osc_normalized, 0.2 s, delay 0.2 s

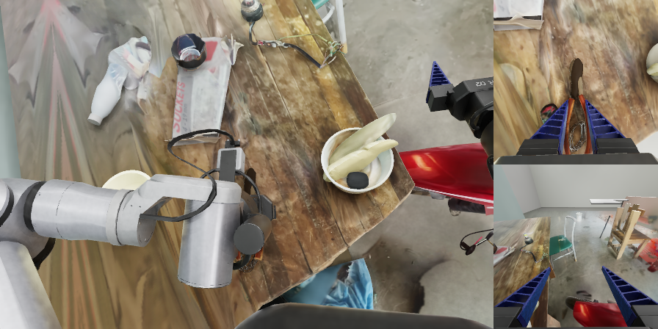R 542 -230 191, 96 12 -27, 13 -99 1, 103. L 339 140 33, 41 3 -91, 7 -100 0, 35. Camera 144 -2 714, 38 20 -90, 8 -98 -18

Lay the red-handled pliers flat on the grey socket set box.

[0.000, 0.000, 0.000, 0.000, 0.000, 0.000, -1.00, 0.008, -0.002, 0.012, -0.001, -0.004, -0.001, 1.00]
